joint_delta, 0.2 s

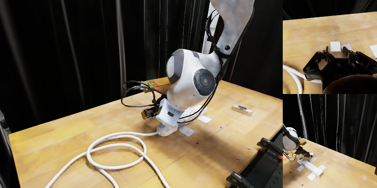R joints 9 33 1 -125 -144 154 -20, 589 90 24, 70 -12 -70, -17 -99 1, 63. Camera 113 533 432, 70 -57 -43, -62 -79 3

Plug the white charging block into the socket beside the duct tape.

R495517501521495506503494
